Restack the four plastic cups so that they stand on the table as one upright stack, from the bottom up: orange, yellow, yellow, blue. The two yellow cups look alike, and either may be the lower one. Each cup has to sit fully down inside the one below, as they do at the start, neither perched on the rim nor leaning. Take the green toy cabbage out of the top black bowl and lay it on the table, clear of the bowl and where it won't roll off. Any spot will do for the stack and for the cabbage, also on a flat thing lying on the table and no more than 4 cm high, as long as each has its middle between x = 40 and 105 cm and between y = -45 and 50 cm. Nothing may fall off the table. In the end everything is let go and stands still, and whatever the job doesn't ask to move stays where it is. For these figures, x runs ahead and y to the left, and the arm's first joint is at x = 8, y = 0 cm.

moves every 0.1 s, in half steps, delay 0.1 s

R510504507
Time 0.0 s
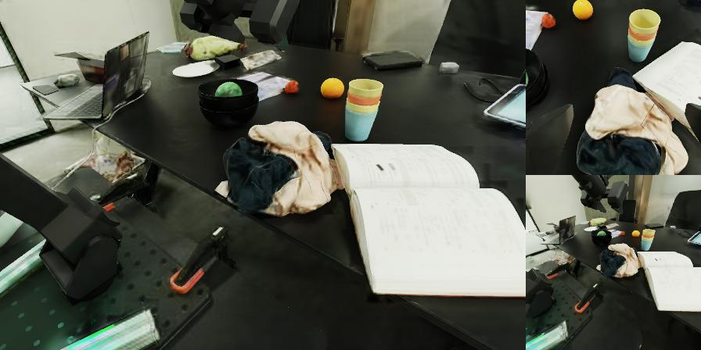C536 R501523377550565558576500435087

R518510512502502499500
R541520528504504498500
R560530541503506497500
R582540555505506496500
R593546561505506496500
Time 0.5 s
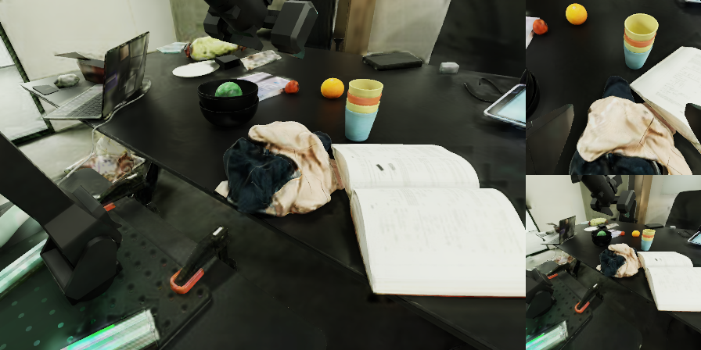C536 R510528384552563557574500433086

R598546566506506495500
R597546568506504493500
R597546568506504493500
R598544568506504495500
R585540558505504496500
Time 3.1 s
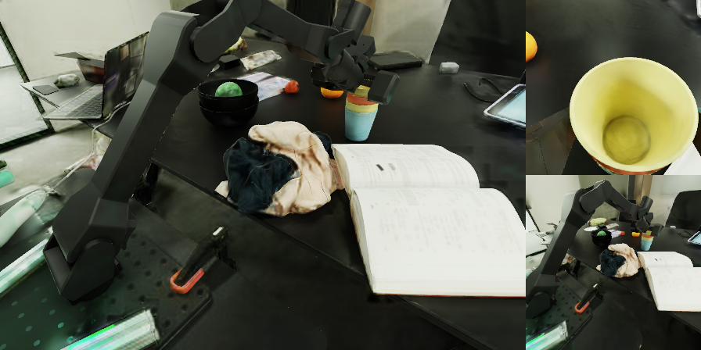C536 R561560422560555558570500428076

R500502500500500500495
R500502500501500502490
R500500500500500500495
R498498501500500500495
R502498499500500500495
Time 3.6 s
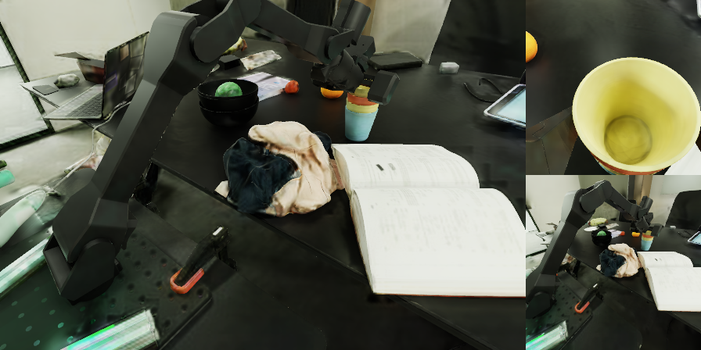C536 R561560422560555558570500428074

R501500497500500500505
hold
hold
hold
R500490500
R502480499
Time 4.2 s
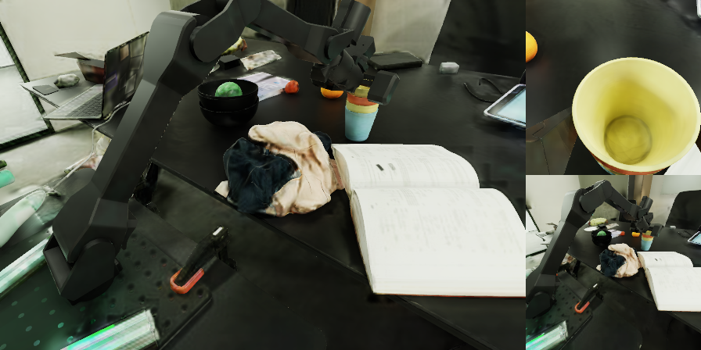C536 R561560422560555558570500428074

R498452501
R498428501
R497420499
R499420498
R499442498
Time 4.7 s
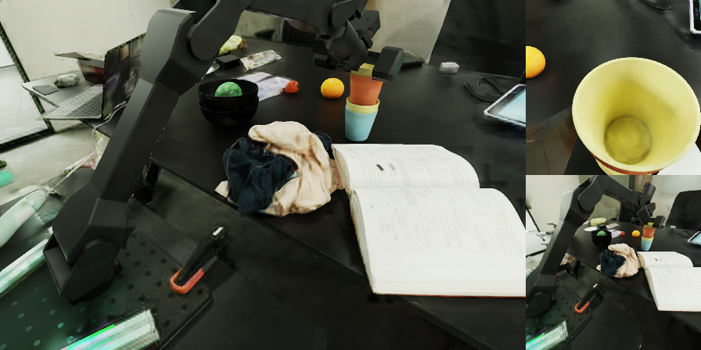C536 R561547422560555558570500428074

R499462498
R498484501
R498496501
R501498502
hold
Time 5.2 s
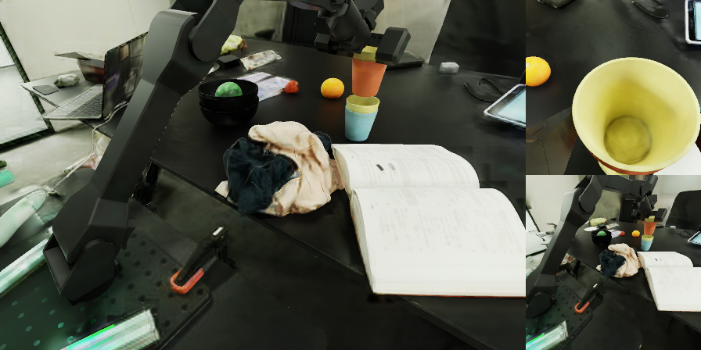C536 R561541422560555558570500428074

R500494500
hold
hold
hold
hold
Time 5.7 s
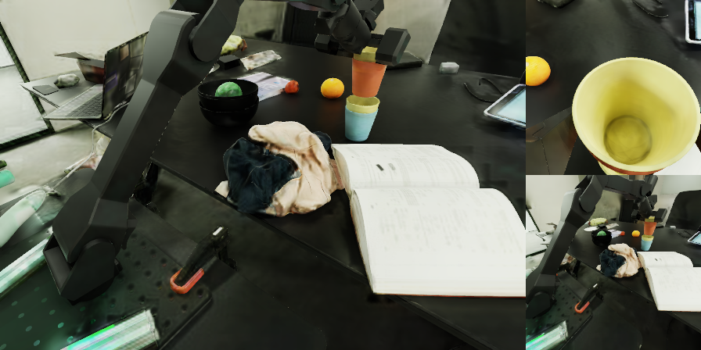C536 R561541422560556558570500428074

R486502498
R472500495500496500500
R435500492500492500500
R407502487500490500500
R377504485500486500500
R365504482500482500500
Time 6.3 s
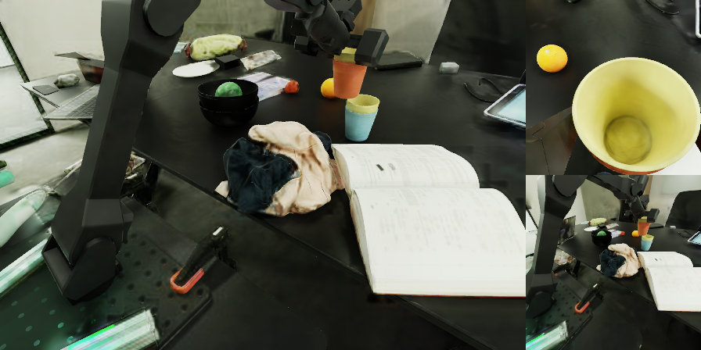C536 R546540420556555561574500432074

R361504479500480500500
R358504482500478500500
R358502482500478500500
R358504481499476503500
R359504480501474502500
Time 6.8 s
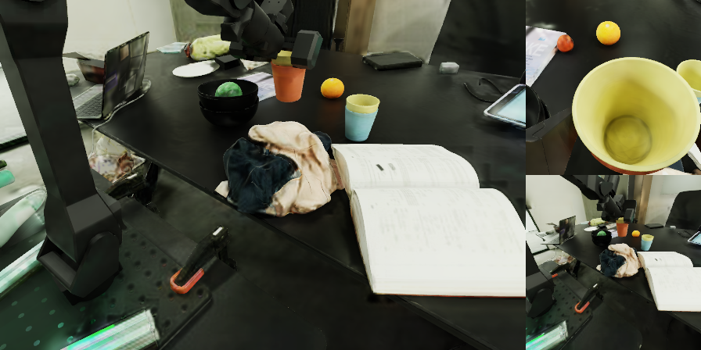C536 R511540415545555570585500447074

R358504481500472500500
R374524482500474500500
R388542485500476500500
R431570492500484500500
R459586497500490500500
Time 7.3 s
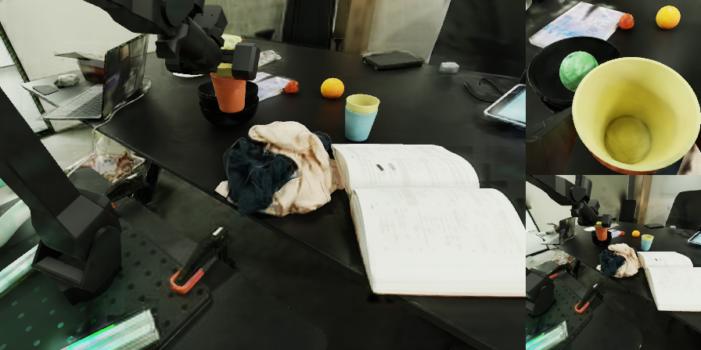C536 R480545411528555579594500467074

R487594499
R496598502
R500574500
R500550500
R501530502
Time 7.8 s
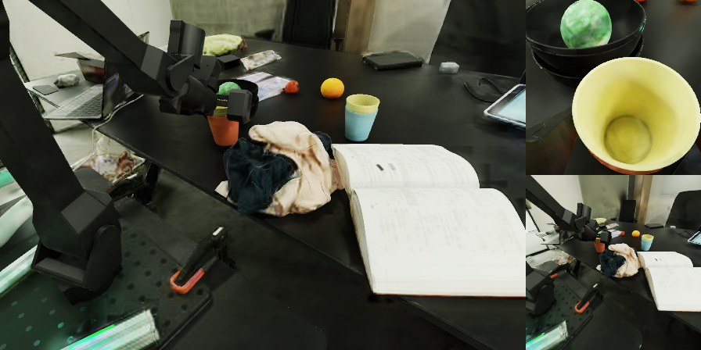C536 R476566410526555579595500469074

R498524501
R498514501
R500506500
hold
hold
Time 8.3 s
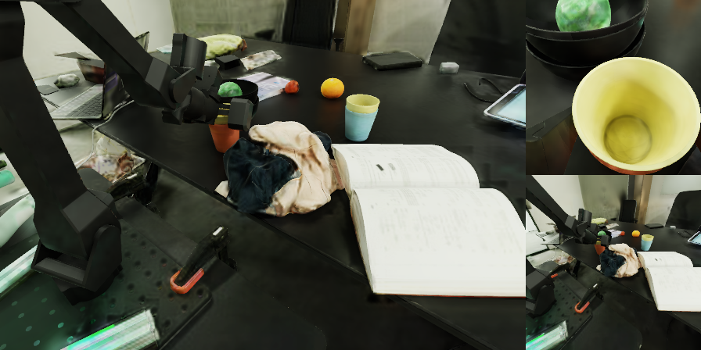C536 R476570410526555579595500469074

hold
hold
hold
R500500500500500500514
R500500500500500500513
R500500500500500500508
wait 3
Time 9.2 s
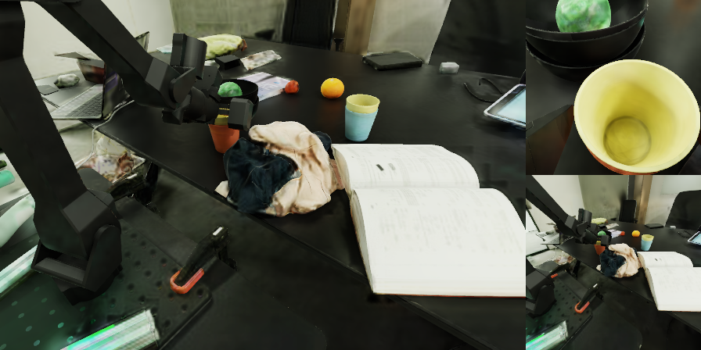C536 R476570411526555580595500469086

R496490491
R494478483
R493450466
R491432451
R514434459500508500500
R539450469500514500500
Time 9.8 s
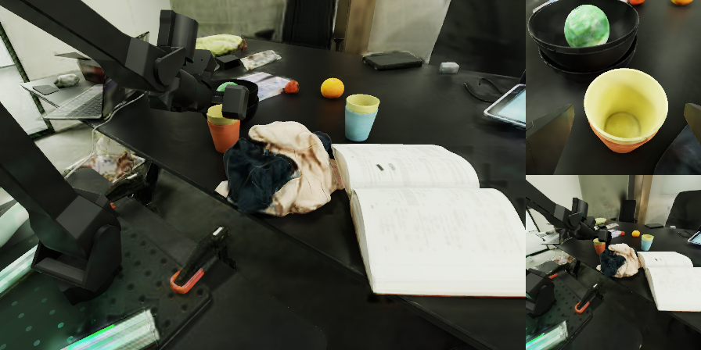C536 R475559404526555579595500468086

R584470491500522500500
R613484506500528500500
R633494517500530500500
R638496519500530500500
R644496519500528500500
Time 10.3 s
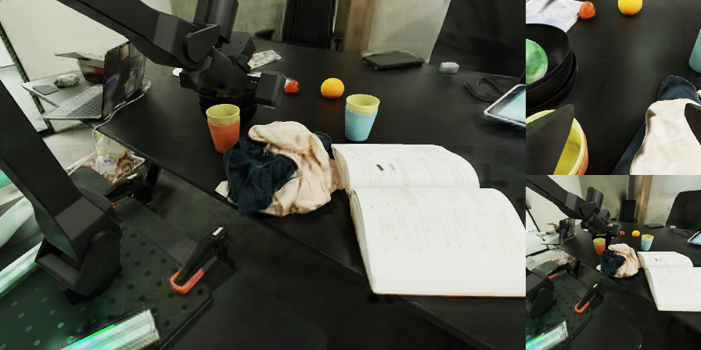C536 R500554404542555572586500450086

R642496519500524500500
R640496518500522500500
R640498518500522500500
R626502518500518500500
R613502517502514499500
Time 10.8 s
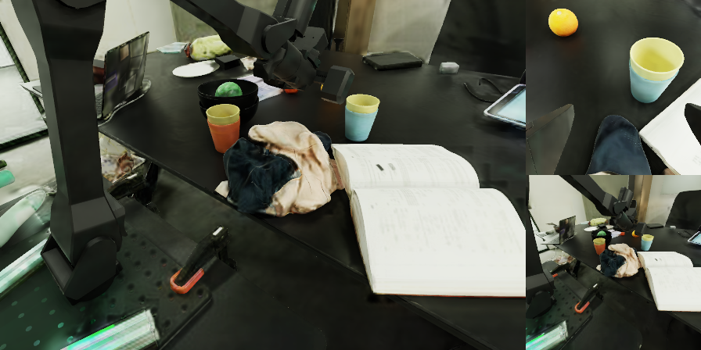C536 R535554408556555562574500433086

R576508512500508500500
R545512508500506500500
R518508505
R505502502
hold
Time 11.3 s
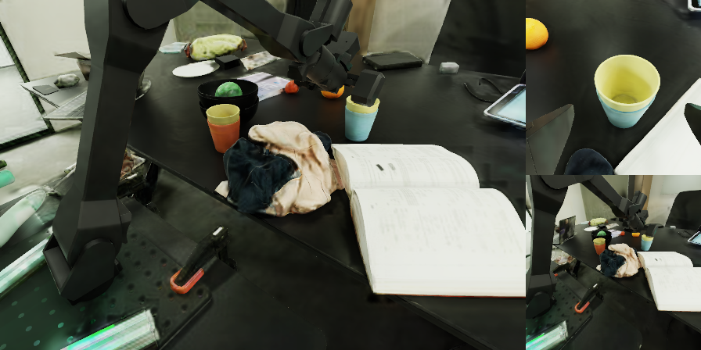C536 R549556411560555558570500428086

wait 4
R510506507
R517510514
R530520528
R538528536
R540528539
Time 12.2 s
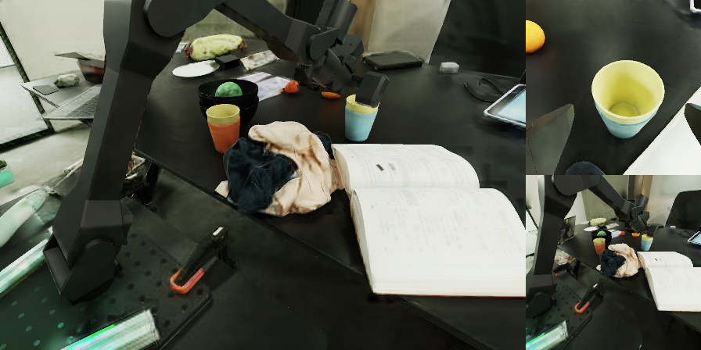C536 R554559415560555558570500428086

R538528536
R530520528
R521516521
R511508510500500500495
R503504503500500500495
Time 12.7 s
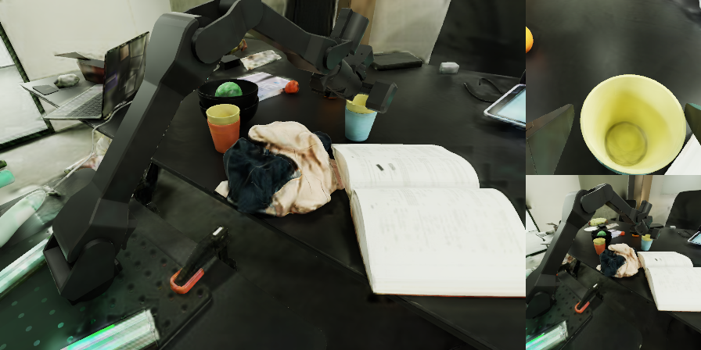C536 R561565422560555558570500428084

R500500500500500500490
R500502500500500500490
R498502501500500500490
R499502498500500500490
R500500500500500500490
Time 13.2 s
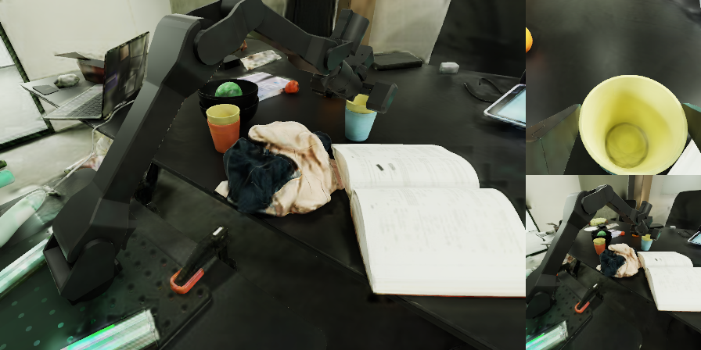C536 R561565422560555558570500428074

R500502500498500501490
R498502501498498501495
R500502500500498500495
R498500501502500499495
R500500500500500500505
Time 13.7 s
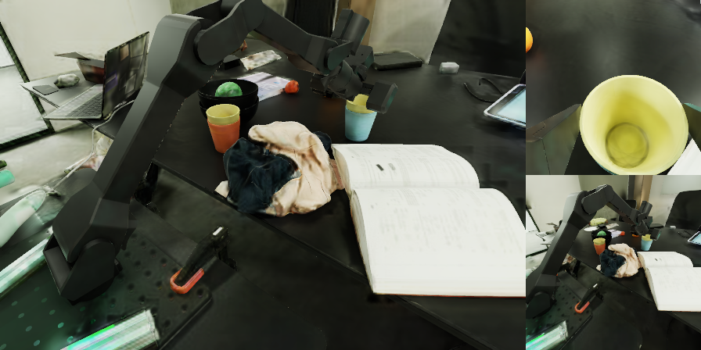C536 R561565422560555558570500428073

hold
hold
hold
R500490500
R499478498
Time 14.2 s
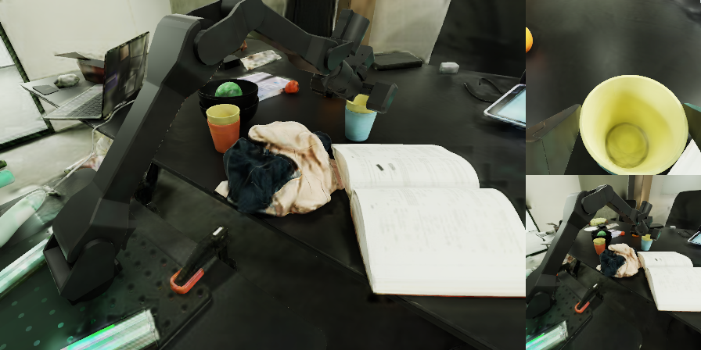C536 R561565422560555558570500428074

R499454498
R500430500
R498418501
R499422498
R499444498
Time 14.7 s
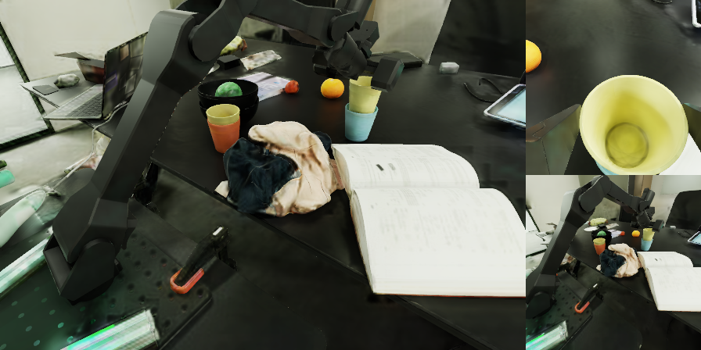C536 R561552422560556558570500428074

R499460498
R499482498
R500492500
hold
hold
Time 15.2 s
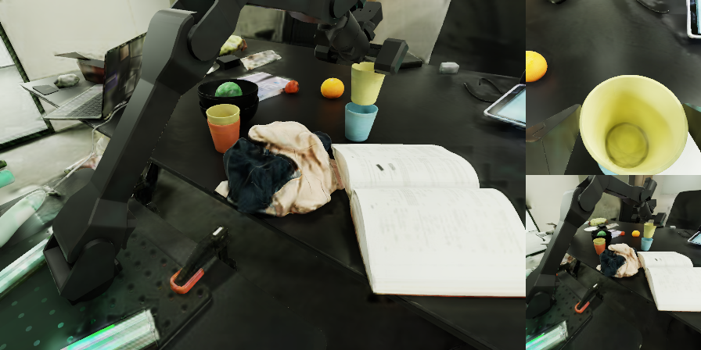C536 R561545422560555558570500428074

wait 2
R488496499
R474500496500498500500
R442496493500494500500
R416492489500490500500
R389490486500486500500
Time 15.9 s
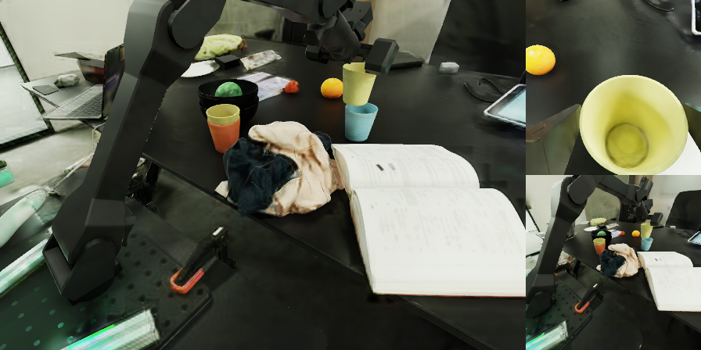C536 R553544420558556559572500430074

R373488485500484500500
R367488483500482500500
R366488484500480500500
R367492481500480500500
R367492481500478500500
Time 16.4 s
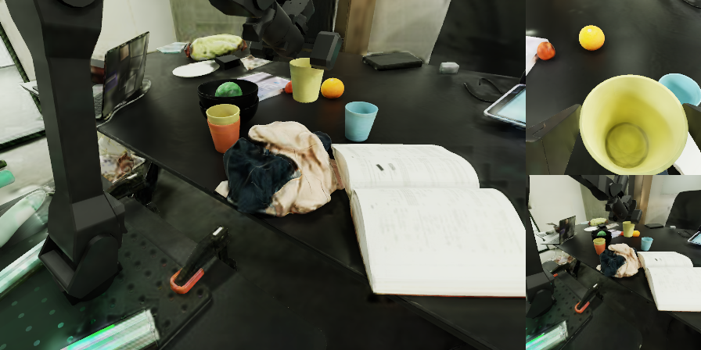C536 R522540416549555568581500442074

R366494484500476500500
R366496484500474500500
R372500483500474500500
R376502483500474500500
R407510487500480500500
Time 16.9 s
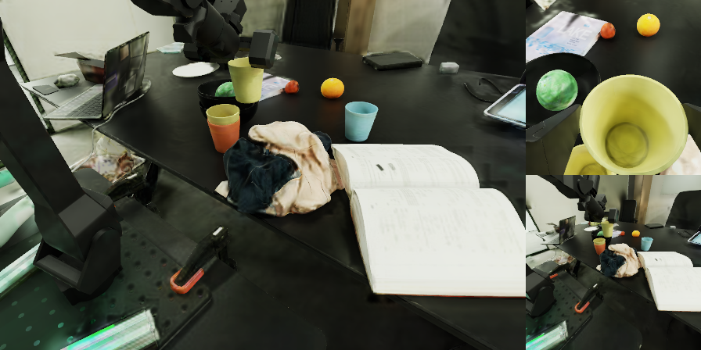C536 R488539412533555576592500460074

R434520490500486500500
R467544495500492500500
R488558499
R498570501
R501570502
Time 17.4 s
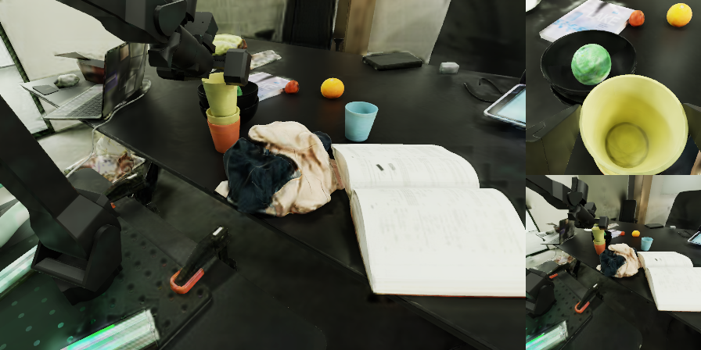C536 R477548411526555579595500469074

R501556502
R501542502
R500528500
R500522500
R500510500
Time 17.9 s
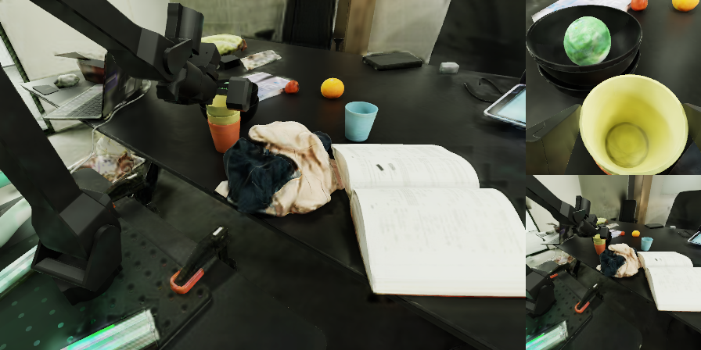C536 R477560411526555579595500469074

hold
hold
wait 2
R500502500498500501514
R500500500500500500513
R498500501500500500508
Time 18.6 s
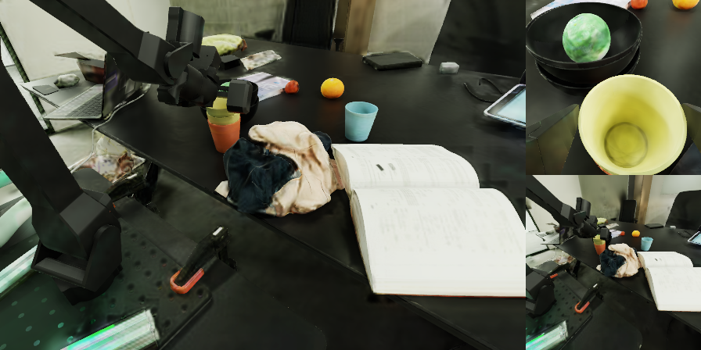C536 R477561411526555579595500469083

hold
hold
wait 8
R498492490
R495482480
R496466462500502500500
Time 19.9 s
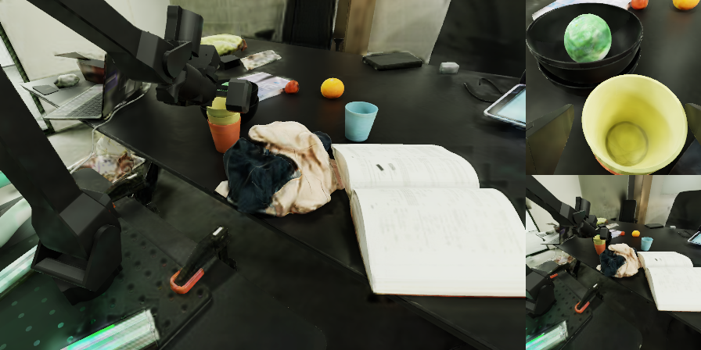C536 R476559410526555579595500469086

R500454447498504501500
R532460459500512500500
R564472478500520500500
R604486497500526500500
R625494510500530500500
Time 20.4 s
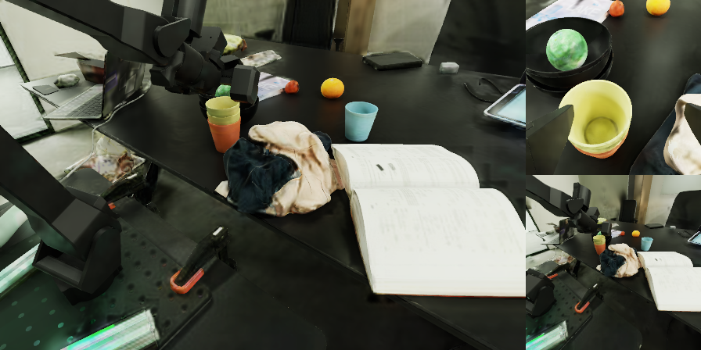C536 R485551402534555576591500459086

R636498516500528500500
R639496517502528499500
R638496515502524499500
R638496515500524500500
R635500518500520500500
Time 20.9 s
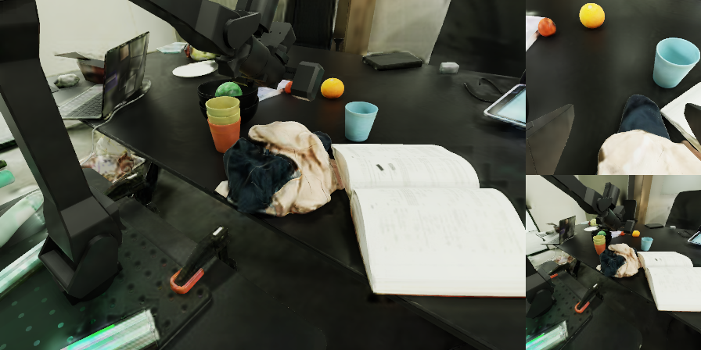C536 R519550405551555566579500439086

R637510517500520500500
R615530521500514500500
R593544522500510500500
R553546516
R526536510
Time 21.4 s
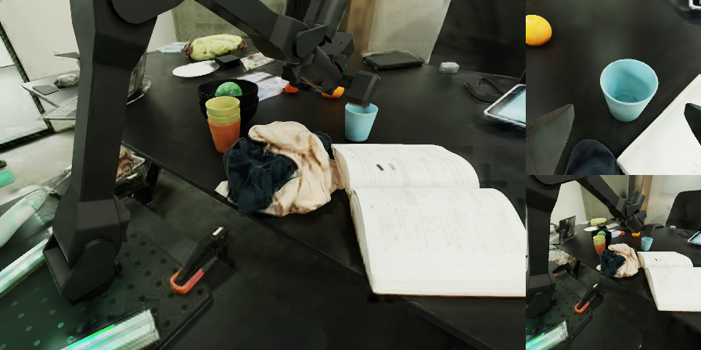C536 R548558409559556558570500429086

R509516505
R502506504
hold
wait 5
R506506508
R514512516
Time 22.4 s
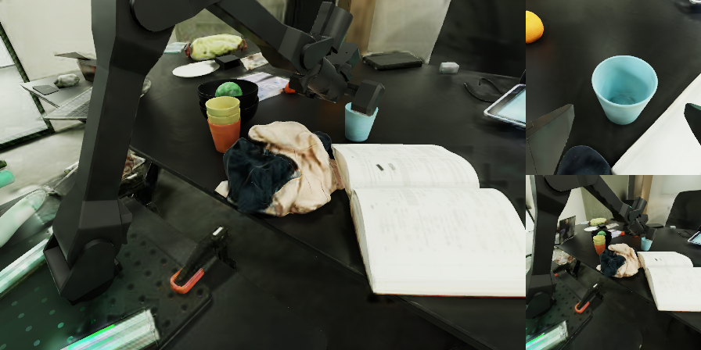C536 R550561410560555558570500428086

R528520527
R539528537
R541530538
R535526535
R529516526
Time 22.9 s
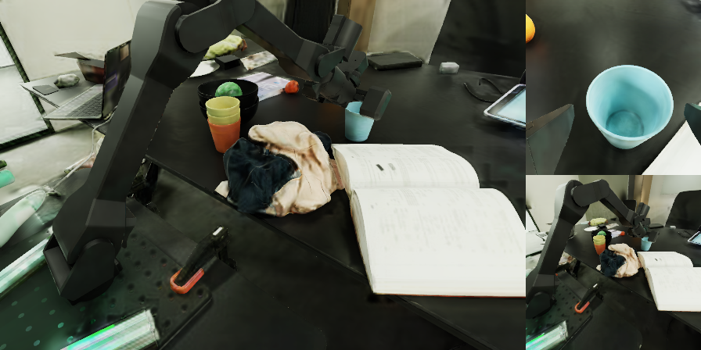C536 R558567418560556558570500428086

R522514521
R509506511502502499495
R503502503502502499495
R501502497500500500490
R500500500500500500490
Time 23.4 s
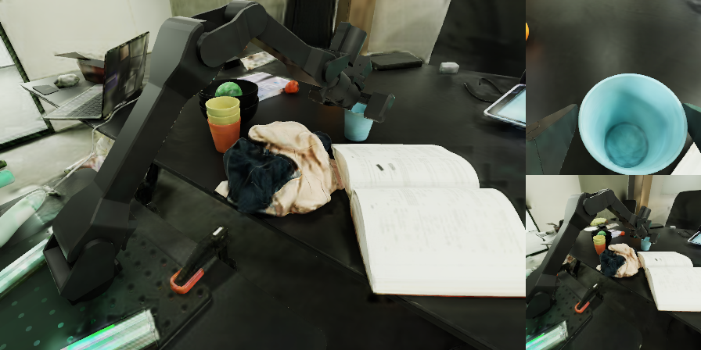C536 R561570422560555558570500428078

R500500500500500500490
R501500497498502501490
R502498499500500500490
R500500500500500500490
R498500501500500500495
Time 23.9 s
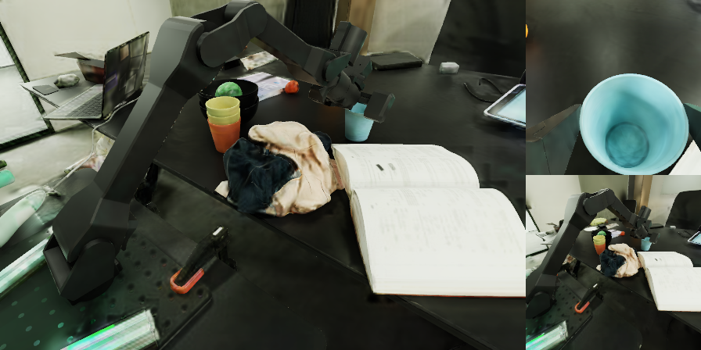C536 R561570421560555558570500428073

R494486501500500500495
R490474498500498500495
R483446497500498500505
R476424495
R477434497500498500500
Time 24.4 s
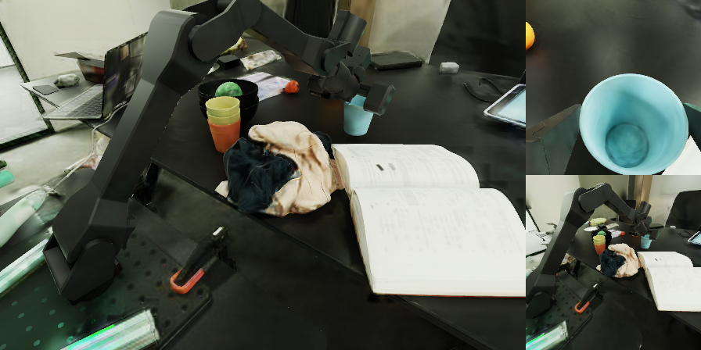C536 R559563421559556558570500429074

R484454498
R493480499
R497492499
R502496499
hold
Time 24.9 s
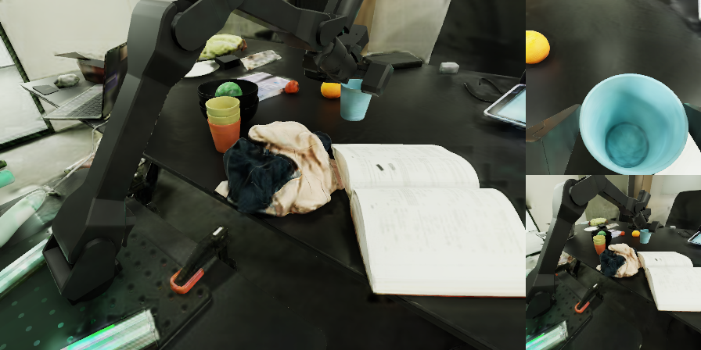C536 R556555421559556559571500429074

hold
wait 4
R488496497500498500500
R474492496
R447480493500494500500
R423466491502490499500
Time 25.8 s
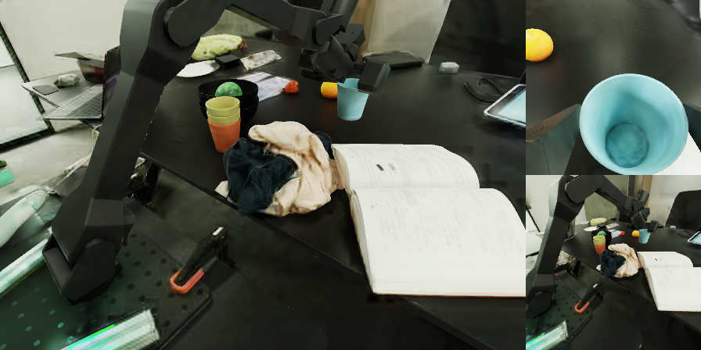C536 R552554420558556559572500430074

R399460486500486500500
R383454484500484500500
R376450483500484500500
R376450483500482500500
R376454483500480500500
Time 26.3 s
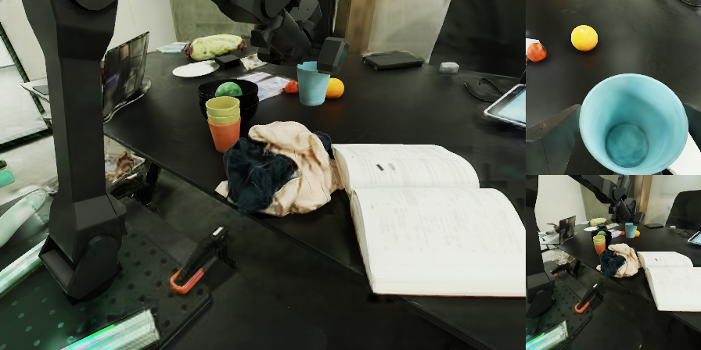C536 R526542417550555566580500440074

R374460484500478500500
R372478483500476500500
R369490482500474500500
R376498483500474500500
R382498485500474500500
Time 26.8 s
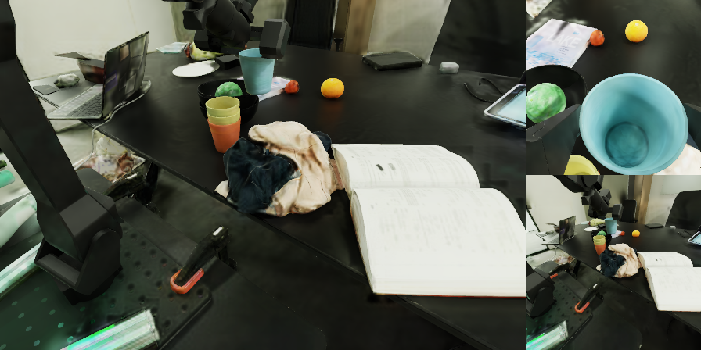C536 R494535413536555575590500457074

R411510487500480500500
R437522491500486500500
R470544496500494500500
R488560499
R500570500
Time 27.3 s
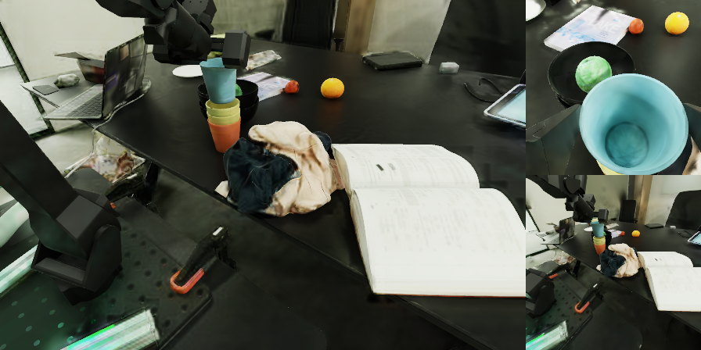C536 R477540411526555579595500469074

R501570502
R501556502
R500540500
R501526502
R500524500
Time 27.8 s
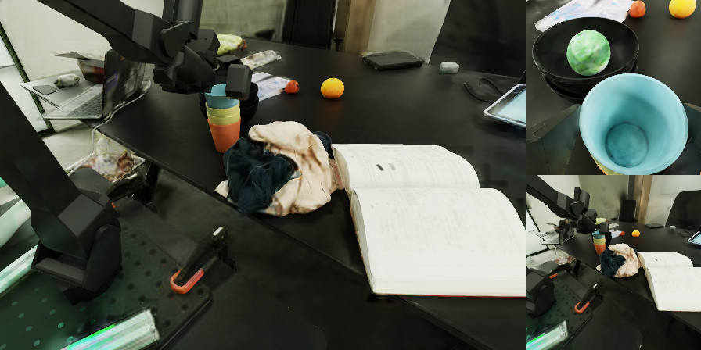C536 R477554411526555579595500469074

R500512500
hold
hold
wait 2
R500500500500500500514
R500500500500500500513
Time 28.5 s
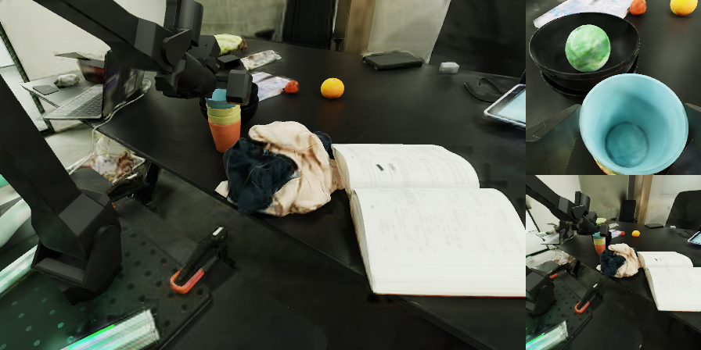C536 R477556411526555579595500469076

R500500500500500500508
hold
hold
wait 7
R497490493
R494484483
